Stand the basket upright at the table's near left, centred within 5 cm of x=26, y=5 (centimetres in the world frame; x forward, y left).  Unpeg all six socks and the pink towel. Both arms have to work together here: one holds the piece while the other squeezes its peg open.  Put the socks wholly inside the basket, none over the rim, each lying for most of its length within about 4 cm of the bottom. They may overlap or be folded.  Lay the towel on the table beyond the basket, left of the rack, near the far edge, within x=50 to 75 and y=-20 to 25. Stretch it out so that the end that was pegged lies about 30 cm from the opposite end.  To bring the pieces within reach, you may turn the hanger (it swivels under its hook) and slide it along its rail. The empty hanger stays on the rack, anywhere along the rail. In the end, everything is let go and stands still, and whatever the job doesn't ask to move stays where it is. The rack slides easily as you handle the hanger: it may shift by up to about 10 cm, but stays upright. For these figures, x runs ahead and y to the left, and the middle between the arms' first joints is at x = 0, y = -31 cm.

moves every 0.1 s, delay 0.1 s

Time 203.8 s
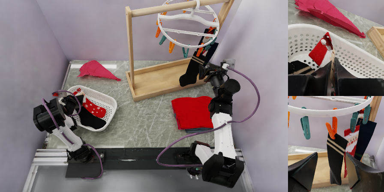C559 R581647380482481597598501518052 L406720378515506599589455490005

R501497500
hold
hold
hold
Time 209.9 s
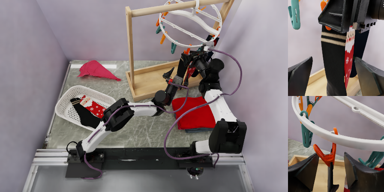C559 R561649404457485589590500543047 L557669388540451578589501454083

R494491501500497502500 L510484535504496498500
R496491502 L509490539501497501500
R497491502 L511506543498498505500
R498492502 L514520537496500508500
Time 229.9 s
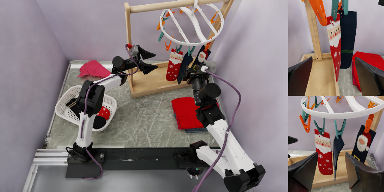C559 R561640372495479598600499505052 L522664401594467513513500401083

L501499502
L500499502
L499500502
hold
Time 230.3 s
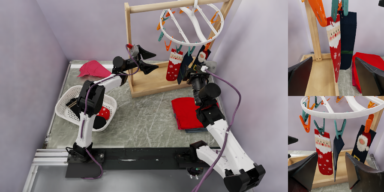C559 R561640372495479598600499505052 L523663401593467513514499401083

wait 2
R497502506
R494503513501501500500
R486505527503502501500
R481507540505503501500
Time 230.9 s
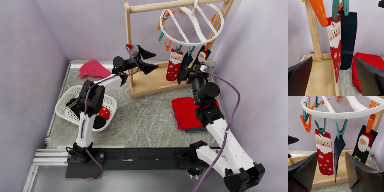C559 R559641374494480598600499506052 L523663401593467514514499401083

R479506548507504501500 L508500502500500498500
R481502549510506502500 L517499503501500497500
R486492544511506502500 L536497505501500493500
R492475536514505504500 L553500506501500491500
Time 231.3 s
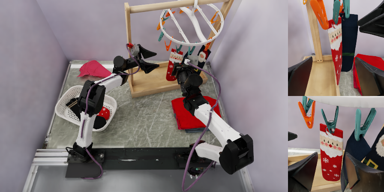C559 R551652389494484599600496506052 L523662402593466514515500401083

R499461530514504505500 L559501507500500492500
R504455527513504505500 L557501508498499495500
R507459524511503504500 L547500510498498498500
R508466524508503503500 L540497513498497499500
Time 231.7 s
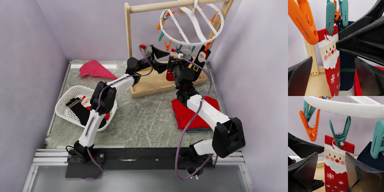C559 R546652400495479598600496504052 L541662402590458510512501401083

R508476519506502502500 L530500512499497500500
R504484515503501501500 L525504507
R502490509 L518507502498499502460
R500491505 L511504499499499501460
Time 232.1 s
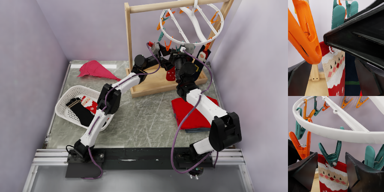C559 R549645407500473596600499499052 L551660406589457513514499401078

R500492503 L507502498501499501460
R500492502 L503502499501499501460
R501491502 L501501500502499501460
R501491502 L501501500502499500475
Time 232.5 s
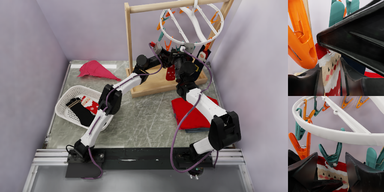C559 R549645407500473596600499499052 L553661406590458514514497401025

R501492501
R501494501
R501497500
hold
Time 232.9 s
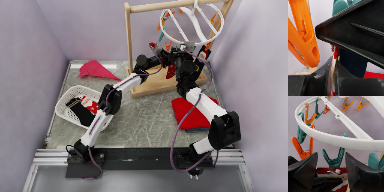C559 R548643407499472596600499500052 L553661406590458514515498401005

hold
hold
hold
hold
hold
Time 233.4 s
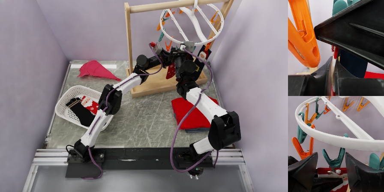C559 R548643407499473596600499501052 L553661406589458514515499401005

hold
hold
hold
L500502500
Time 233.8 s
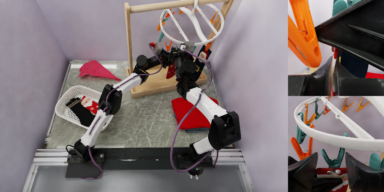C559 R549643407499473596600499500052 L553660406589457514515499401005

L501502500
L501502500
R500499500500500500460 L501502500
R500499500500500500460 L500502500
R500499500500500500460
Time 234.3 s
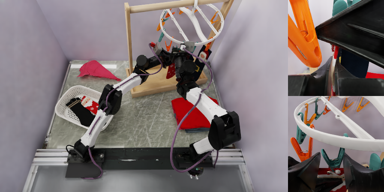C559 R549643407499473596600499500042 L553660406589457514515499401005

R497501500500499499480
R497502500500499499481
R497502499500499499481
R498502500500499499481
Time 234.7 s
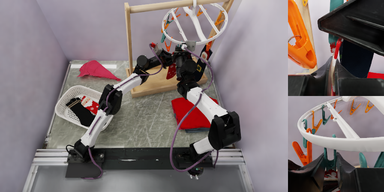C559 R550643408500472596600500500020 L554661406589457514515499401005

R498502499
R498502499
R499502500
R499502500
R499502500
R499502500
R499502500
R499502500
R499502500
R499502500
R499502500
R500502500
R500502500
R500502500
R500503500
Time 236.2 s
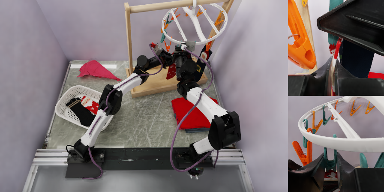C559 R549642408499471596600499500019 L554661406590458514514499401005

R500503500
R500503500
R500503500
R500503500
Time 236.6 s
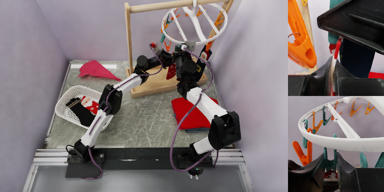C559 R549642408499471596600499501019 L554661406590458514514499401005

R500503500 L498501499
R500503500 L496505499
R500503500 L489509496500498500496
R500503500 L481506491502495499496
R500503500 L466495481504487498496
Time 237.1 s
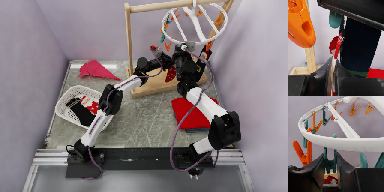C559 R549642408499471596600499501019 L554669405591462516515494401005

R500503500 L452477475508480495496
R500503500 L440463473511475493496
R501503500 L436457474513474492496
R501503500499501500527 L434465476512477492496
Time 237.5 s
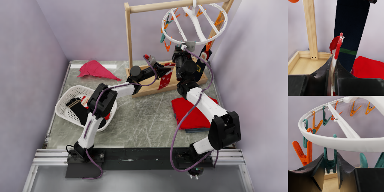C559 R549642408499471596600499501019 L541674396590467529528492404005

R500503500499501500527 L433477479510479494496
R500502500499501500525 L431485480508481495496
R503494501 L429487481507482496496
R505489501503501502500 L432485479507484495496
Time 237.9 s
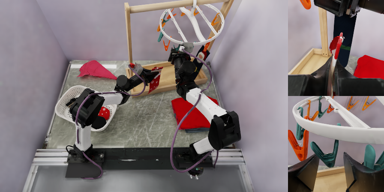C559 R548646407497475597600497502045 L524671387584464540542496409005

R505489501503501502500 L436483479507486495496
R505489500503501502500 L452484485507489496496
R503489500503501502500 L465487491506491497496
R502489500503501502500 L481490499505494497496
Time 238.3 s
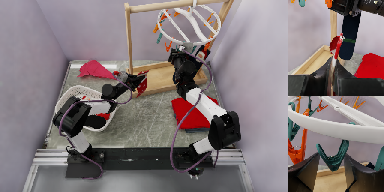C559 R548646407498475597600497502045 L504669378578461550553498415005

R502489500503501502500 L489495502503495498496
R502490500503500502500 L493496505502496498496
R501493500 L494497506502496499496
R501497500 L494496505502496499496
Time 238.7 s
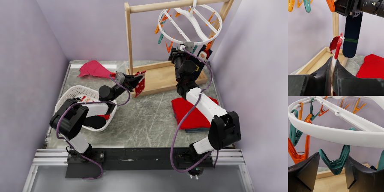C559 R548644407498473596600498501045 L502668377576460550555499416005

L494496505502496499496
L495496505501497498496
L496497503
L498498502
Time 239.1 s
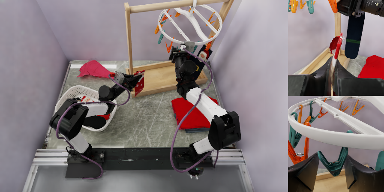C559 R549643407499472596600499501045 L500667378575458552557499418005

hold
hold
L501502500
L501502500
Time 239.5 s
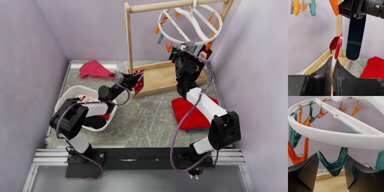C559 R549643407499472596600499501045 L500666379574457552558500418005

L501502500
L501502500
L501502500
L501502500
L501502500
R500503494 L495504492499497502496
R500504489 L489507484498494502496
R501509474 L474511465496487505496
R501513461 L463508451496481506496
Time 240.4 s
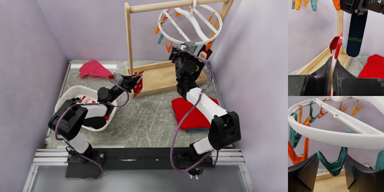C559 R549643407499472596600499501045 L498669378573459554559498419005

R506511452499499499500 L456508440495477507496
R509505451500497499500 L453512440494474508496
R521500456499494499500 L449523457491474509496
R529503461495490498500 L446535474487475511496
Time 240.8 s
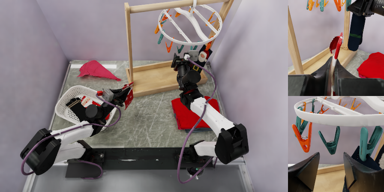C559 R551643394498470595600500503045 L484667355562460567573498431005

R536504467492485497505 L442541501485480511496
R537507471489481496505 L441544517483487510496
R528513474486476495506 L441542528484493508496
R519516477484473496500 L450543526482502505496
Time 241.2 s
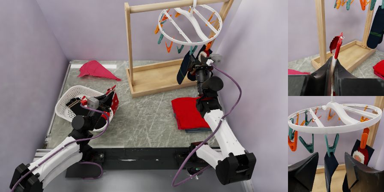C559 R567635383495466594600500506049 L466667351546462580586496449005

R505514482486475498500 L463540518483511501496
R494509483489477499500 L471536513485516497496
R483508487492481500500 L478540512486517495496
R482506491495486500500 L481539511488516493496
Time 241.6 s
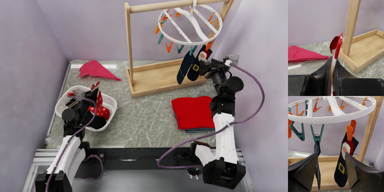C559 R578637378479477595598500522052 L440680364535479591592490462005

R487504494497491500500 L483536510491514493496
R492503495498495500500 L481531511493511494496
R495503496498497500500 L477529512495508495496
R497502497 L475527514496507496496
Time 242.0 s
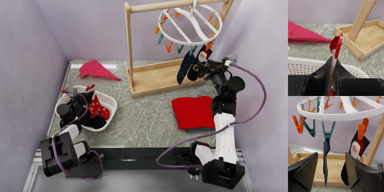C559 R574638377470479593595500531052 L429698370537494593588472463005

R498502498 L471522516497505496496
R499501499 L468517519498504496496
L466513518499503496496
L466515516497503496496
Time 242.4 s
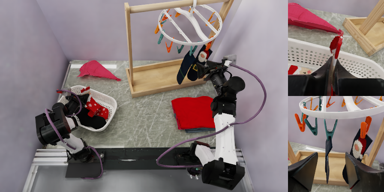C559 R574639376469480593595501532052 L417711375535501594586461468005

L468516514496502495496
L470517513495502494496
L479514510496503495496
L487512507496504495496
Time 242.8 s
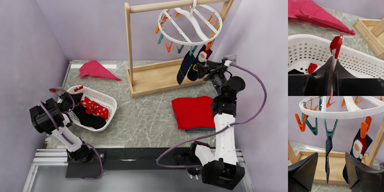C559 R574638376469480593595501532052 L405717379532503595585456473005

L497506503497505496496
L502502501498505497496
L503501501499504498496
L503501501499504498496
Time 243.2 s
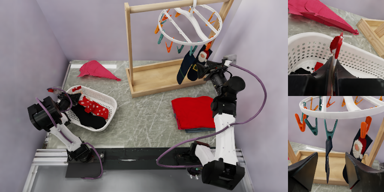C559 R574638376469480593595501532052 L402719380532505595584453474005

L503501501499504498496
L503500501499504498496
L502500501499503499496
hold
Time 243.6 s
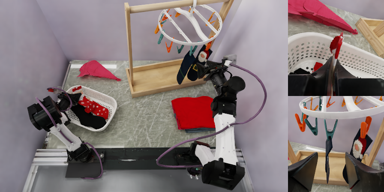C559 R574638376469480593595501532052 L403719381533505594584453473005

hold
hold
hold
hold
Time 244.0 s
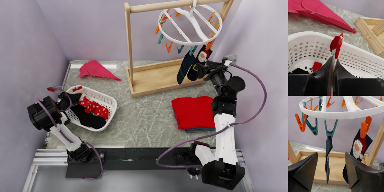C559 R574638376469480593595501532052 L403719381535505593582451472005

hold
L499499500501500501520
L499499500501500501520
L500499500501500501518
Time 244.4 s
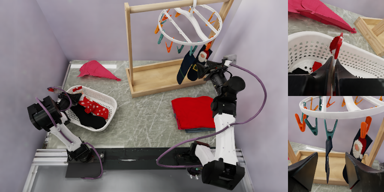C559 R574638376469480593595501532052 L403719381535505593582451472014

hold
hold
hold
hold
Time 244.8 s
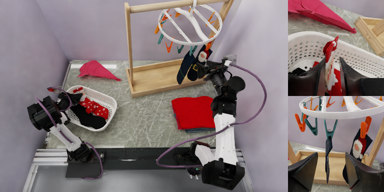C559 R574638376469480593595501532052 L403719381535505593582451472023

hold
hold
L497497496498499501500
L493495491496497501500
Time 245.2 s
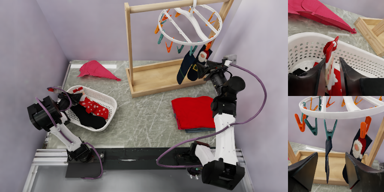C559 R574638376469480593595501532052 L403719381535505593583452471023

L486488481491494504500
L480481472488491506500
L497468478489493510510
L515464487490495511510
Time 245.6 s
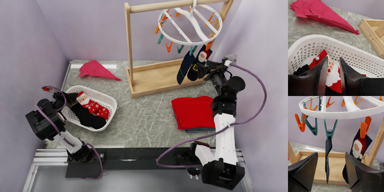C559 R574638376469480593595501532052 L398711376529509595587457478025

L533461502493499512520
L543460512495500513513
L534472512495499511513
L521483509494497508505
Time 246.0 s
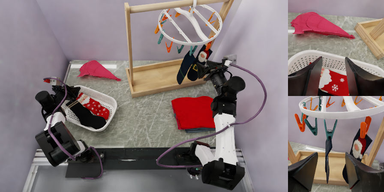C559 R574638376469480593595501532052 L408693377529511595593472475045

L505499504493495504500
L498507501493494501500
L497508500495495501500
L499505500497497501500
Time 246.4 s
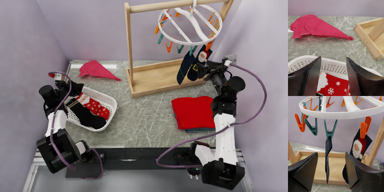C559 R574638376469480593595501532052 L411690379527515595594475477049

L501502500
hold
hold
hold
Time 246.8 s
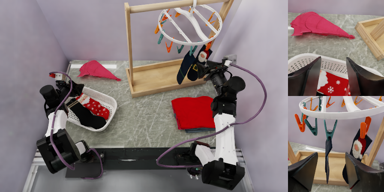C559 R574638376469480593595501532052 L411691379526517595595475479049

hold
hold
hold
hold
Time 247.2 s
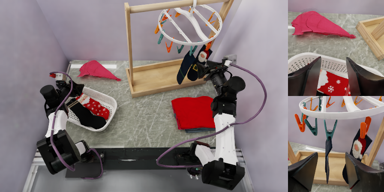C559 R574638376469480593595501532052 L411691379525518595595476480049

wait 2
L502502498495502503500
L505507495490503505500
L510517489478506511490
L514529483467508515490
L516541477458509518485
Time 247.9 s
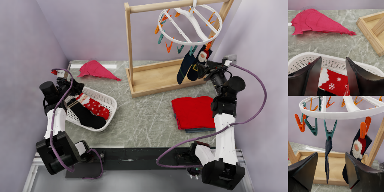C559 R574638376469480593595501532052 L413689379527527593596481478044

L516554471451509519491
L515565464446508520486
L513566459444507522491
L511559457446507523487
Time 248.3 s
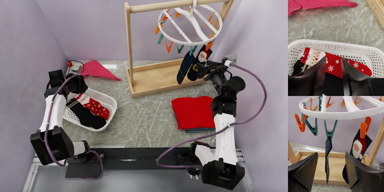C559 R574638376469480593595501532052 L419695377528558577596490473030

L508552456448507524492
L503547459454506521489
L500543462460504519494
L496538469471502513500
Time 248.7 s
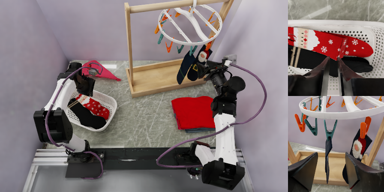C559 R574638376469480593595501532052 L426708371518590540594497465016

L496534476480501509500
L496531484488499505500
L497532489492499503500
L499538490492499502500
